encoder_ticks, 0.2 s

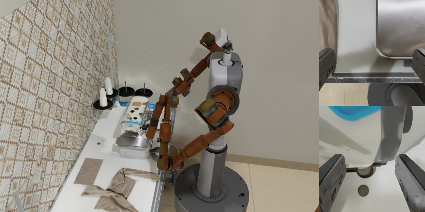R joints 132 -96 -130 -124 -7 122 57, 344 -116 172, 71 6 -70, -1 -100 -9, 35. L joints 49 99 -52 -122 -21 138 -71, 357 220 182, 27 0 -96, 0 -100 0, 57. Camera 111 1553 1330, 11 -82 -56, -99 -14 0
3555,950,569,640,1969,3433,2702,35,2601,3172,1457,656,1804,3622,1239,57

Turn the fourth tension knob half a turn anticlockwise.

3501,929,466,666,1779,3332,2910,31,2591,3155,1405,660,1766,3637,1260,50
